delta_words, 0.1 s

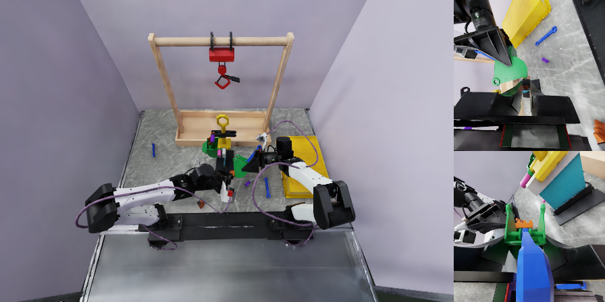R 90 796 408, -96 24 12, 26 70 66, 70. L 15 795 350, 84 47 26, -20 72 -66, 17. Camera 968, 0 85 53, 100 0 0

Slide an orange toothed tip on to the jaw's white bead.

R up 1 near 2 tipaway 0 close 41 L right 5 down 7 away 7 cw 1 close 17
